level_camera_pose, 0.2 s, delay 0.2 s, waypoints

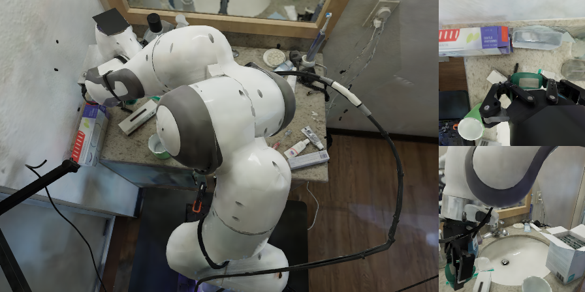R -325 819 473, -24 97 1, 8 1 100, 75. Camera 909, 1 94 33, 100 -1 0
R419705368476597501508501600075

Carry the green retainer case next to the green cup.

R422702354475597501502500600052
